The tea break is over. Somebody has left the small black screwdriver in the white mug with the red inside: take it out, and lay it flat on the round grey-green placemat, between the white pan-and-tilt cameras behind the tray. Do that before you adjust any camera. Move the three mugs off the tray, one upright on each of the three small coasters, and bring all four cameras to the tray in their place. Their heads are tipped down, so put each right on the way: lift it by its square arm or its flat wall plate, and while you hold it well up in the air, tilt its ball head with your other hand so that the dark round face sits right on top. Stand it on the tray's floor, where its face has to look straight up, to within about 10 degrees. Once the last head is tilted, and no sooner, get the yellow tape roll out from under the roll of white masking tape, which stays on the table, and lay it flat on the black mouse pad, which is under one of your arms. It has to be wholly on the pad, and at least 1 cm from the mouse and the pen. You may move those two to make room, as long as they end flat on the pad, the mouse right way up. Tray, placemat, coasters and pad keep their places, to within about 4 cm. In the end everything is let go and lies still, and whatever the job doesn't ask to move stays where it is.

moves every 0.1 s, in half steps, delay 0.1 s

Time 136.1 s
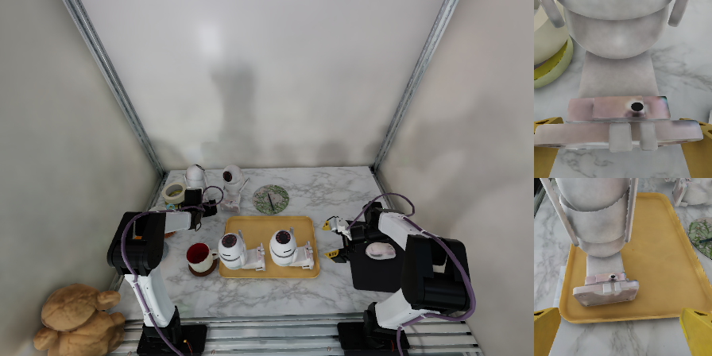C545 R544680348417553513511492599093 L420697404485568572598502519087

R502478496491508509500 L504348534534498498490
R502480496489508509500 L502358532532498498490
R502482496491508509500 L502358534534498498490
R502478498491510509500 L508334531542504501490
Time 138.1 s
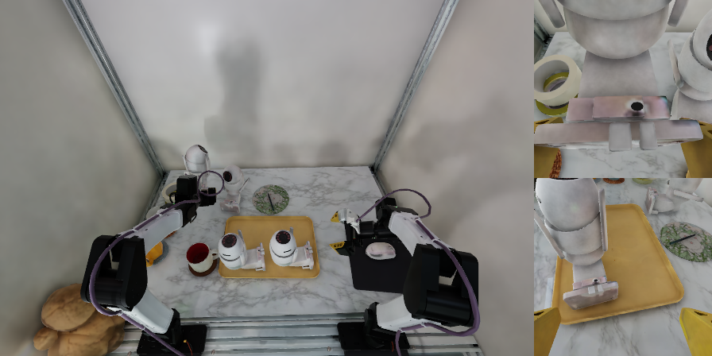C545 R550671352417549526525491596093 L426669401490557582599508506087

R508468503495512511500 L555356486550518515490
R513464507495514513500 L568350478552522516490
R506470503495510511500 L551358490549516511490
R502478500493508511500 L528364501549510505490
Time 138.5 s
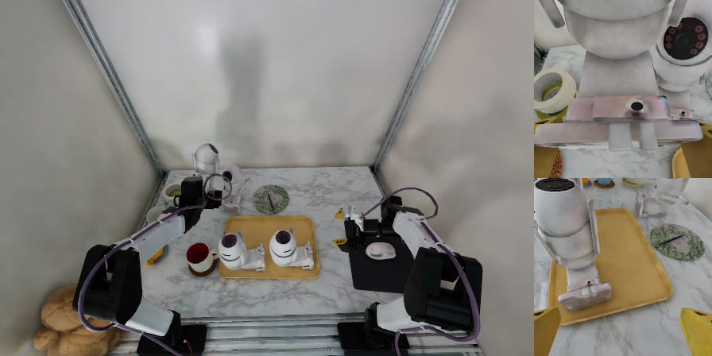C545 R552668353418548531530490595093 L435665397495553585599516496087

R502478500493508511500 L535368506551508504490
R506472503493512511500 L555370502553512506490
R513464507495514513500 L580366497557518508490
R507470505497512510500 L564366501555516502490
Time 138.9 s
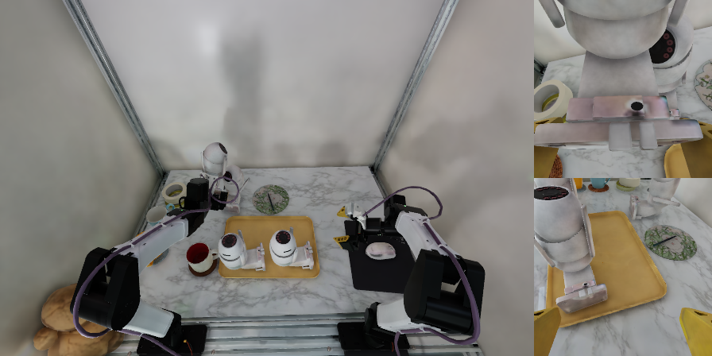C545 R553666354418547533533491594093 L440662396496550587597521492087

R502478502495508511500 L537366506552510498490
R504478504495508511500 L538368512554508498490
R509472509497512510500 L556372514554512500490
R513466513499514512500 L582374515557518502490
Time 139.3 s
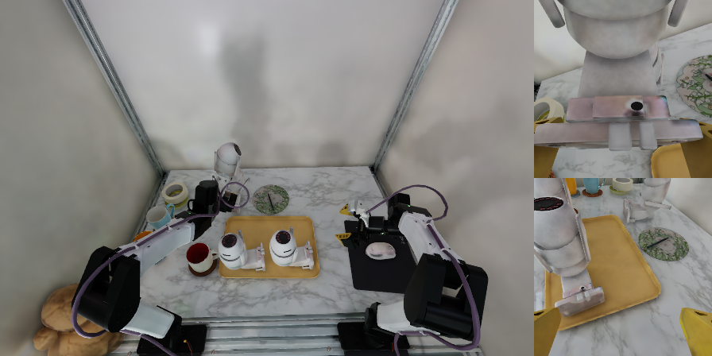C545 R555663355419545538538492592093 L450660395503544590594529483087

R509468511501512510500 L576384514550518498490
R512466515503512510500 L575398522548518499490
R514466517503512510500 L574404528546516501490
R518462520505514509500 L586402535548518501490
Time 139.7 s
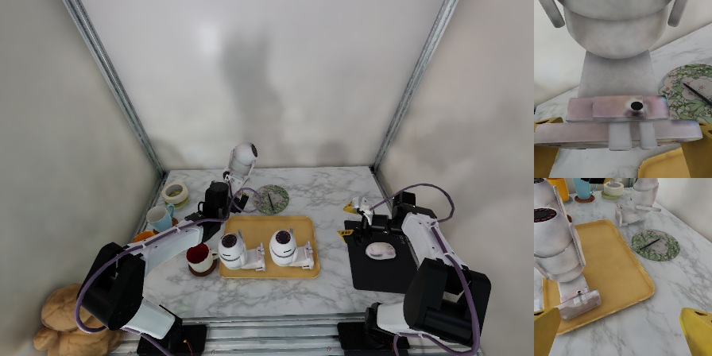C545 R557659356420543542544494590093 L462658395511538592589537474087

R514468517505510508500 L576390530546516497490
R512466517505510508500 L582374533549518492490
R508474513503508508500 L556360532551512486490
R505478509503506508500 L540358532548508481490
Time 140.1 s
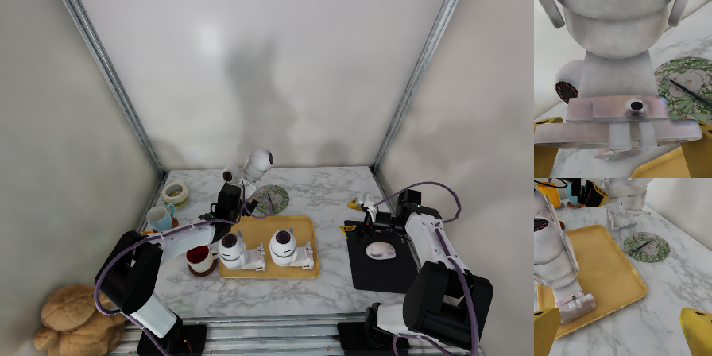C545 R559657358422542546548494587093 L471663396516539591583545466087

R509474513505508508500 L555366528546512483490
R514468517505510508500 L578374532547518487490
R512470515507508505500 L574378530545516485490
R507474511507506505500 L561380521542514483490
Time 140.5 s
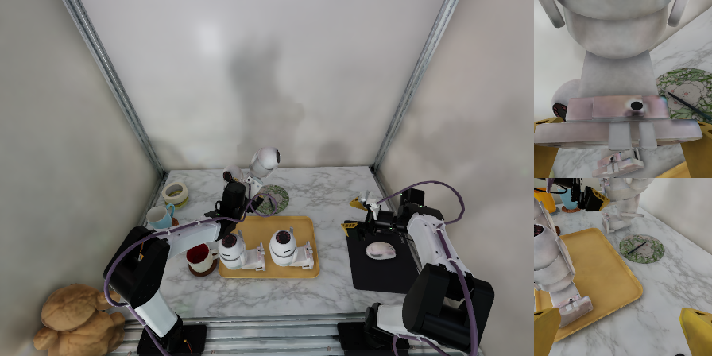C545 R561654359423540550552495585093 L478661399520534592579550464087

R509472513505508506500 L565380523543518485490
R514468517505510508500 L584376531545522487490
R512470515505510508500 L578374530544520483490
R514466517507510507500 L591378524543524485490
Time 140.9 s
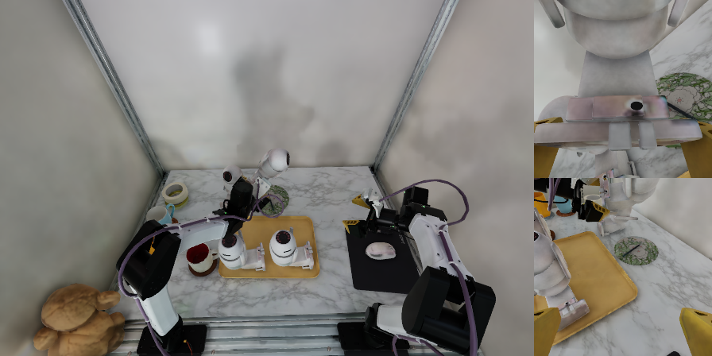C545 R562652360425539553556495583093 L485663401524533591574555461087

R509472513507508505500 L572376518540520483490
R514468517507510505500 L585376523543522485490
R516464518507510507500 L597380521541526485490
R514468517507508505500 L583382519540522483490
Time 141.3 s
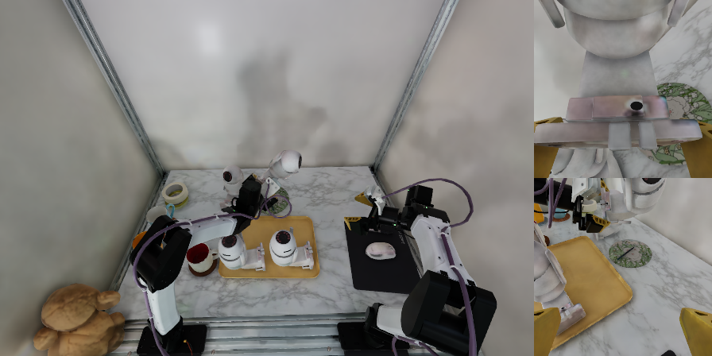C545 R564649362427537557560495580093 L494663403530532590567560456087

R516466518509510505500 L590384516538526484490
R512470515509508505500 L572382512536522482490
R516466516509510505500 L586382513538524484490
R518464518509512505500 L599388507537528488490
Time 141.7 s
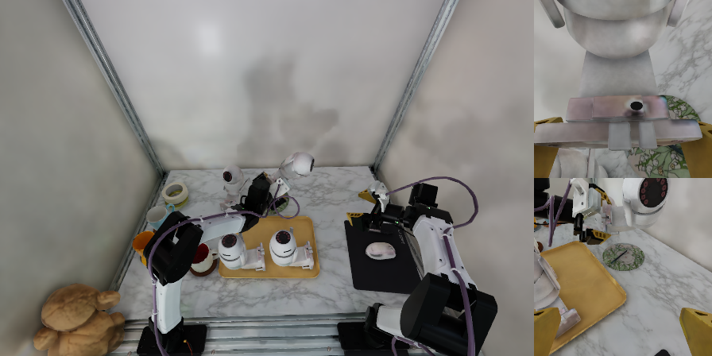C545 R566646363429535561563495577093 L504664405536531588560564452087

R520460520507512507500 L615396503535532490490
R516464518509510505500 L599400499533528488490
R518462518509510505500 L593408486529530491490
R518460518509512505500 L590412478527530493490
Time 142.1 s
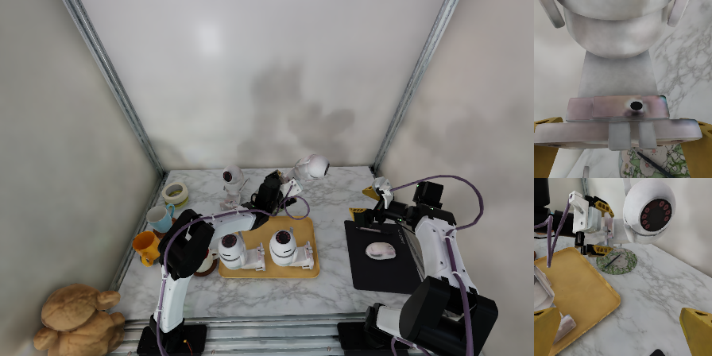C545 R568643365431533565568496574093 L516664405545530584551569449087

R520458520509514505500 L598414477527530493490
R518462518508512503500 L588410480527528489490
R518464518508510501500 L577412471527526489490
R518468518508510501500 L563410469525524487490
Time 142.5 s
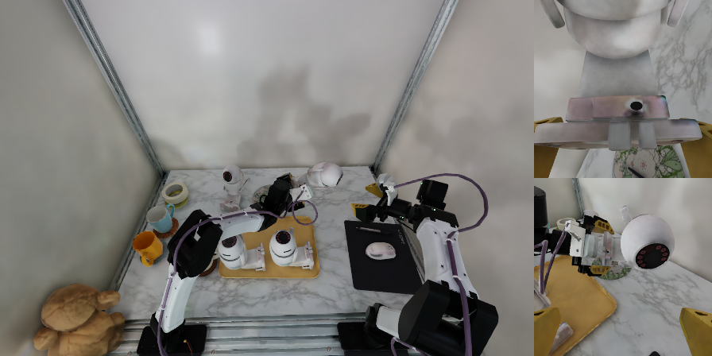C545 R570640366433531568571498570093 L526666402551532580541573445087

R518470518508510499500 L555406472525520485490
R516474516508510499500 L552406476524518483490
R516474514508510499500 L548406479522518481490
R516476514508510497500 L544404483522516479490
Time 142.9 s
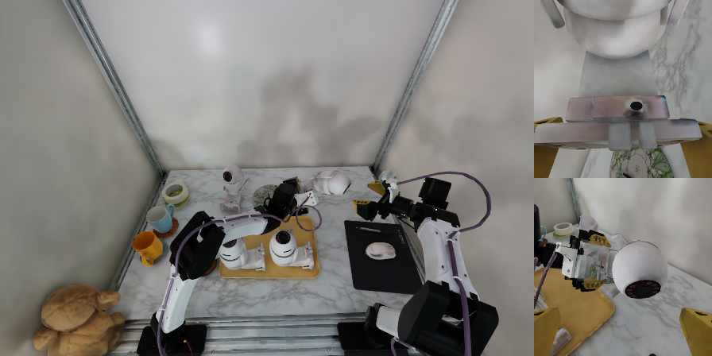C545 R571637367435529570573499568093 L531669397555535576531576443087

R518480514508508497500 L541404487522514477490
R516482514508508497500 L541404487522514477490
R518482514508508495500 L541404487522514477490
R516482514508508495500 L543406485520514478490
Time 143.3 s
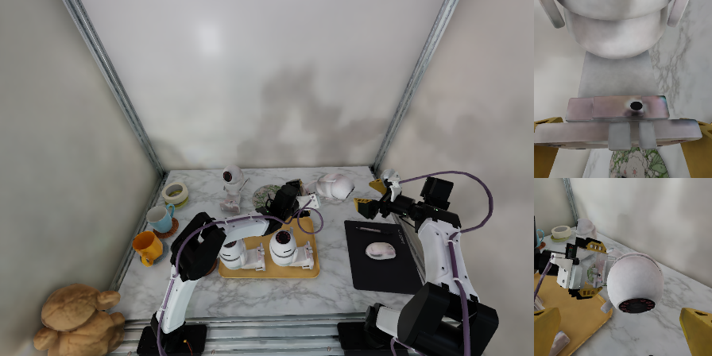C545 R572636368436528572574499567093 L533669395557535574528577442087

R513482513506508495500 L539406488519514476490
R513484513506508495500 L535404492519512476490
R513486513506508495500 L532402498519510474490
R513488513506508495500 L530402501519510474490
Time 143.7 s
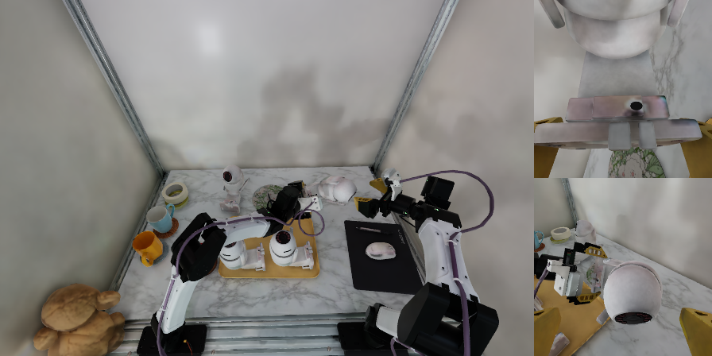C545 R572635368436527572575499567093 L535670393558536573525577442087

R513488513506506495500 L530402501519508474490
R511490509506506495500 L530400501519508472490
R509492507504504496500 L528404501519508474490
R504496504 L524412501517506476490
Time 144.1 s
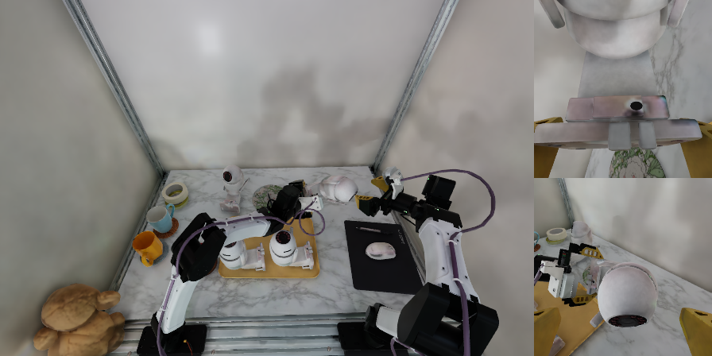C545 R573634369438527574576497565093 L536668393560535572525577442087

L516426502516504478490
L508440503514502482490
L502452504511500487490
L498464502507498491490
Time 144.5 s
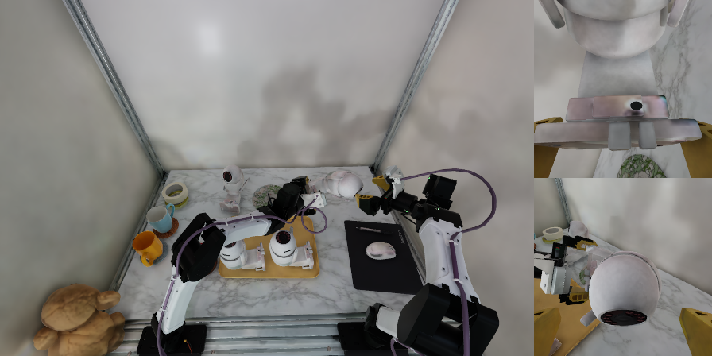C545 R574633370439527575577496564093 L539662393564528572529578444087

L496474502505498493490
L496480500
L494484501
L494488501
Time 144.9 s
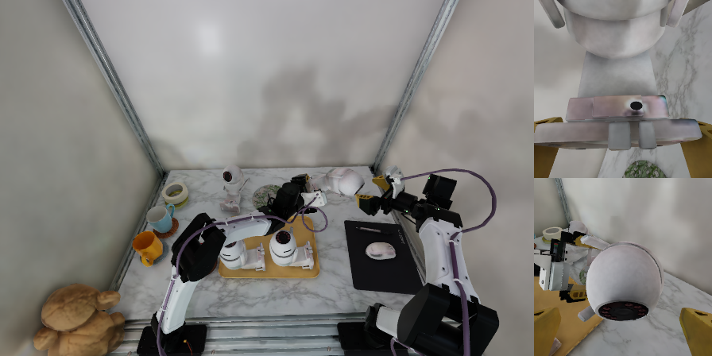C545 R574633370439527575577496564093 L539659393565524572531579446087

L494492499
L494492499
L494492501
L494494499
L494498501
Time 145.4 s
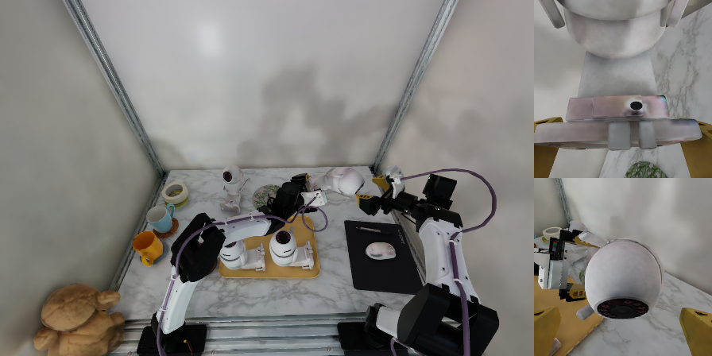C545 R574633370439527575577495564093 L539658393565523572532579447087

L496502500
L496510500
L498512500
L498514500
